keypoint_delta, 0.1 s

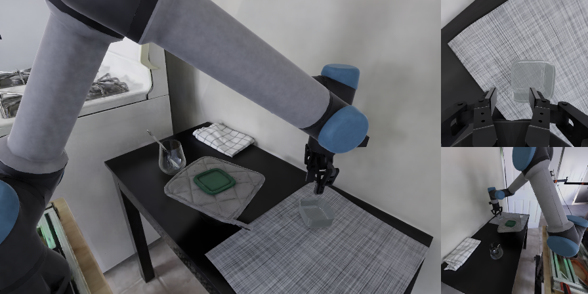R 257 430 507, 0 100 -6, 10 -6 -99, 45. Camera 527, 0 53 85, 100 -1 0

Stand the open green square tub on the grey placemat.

R501472500497503540505498461
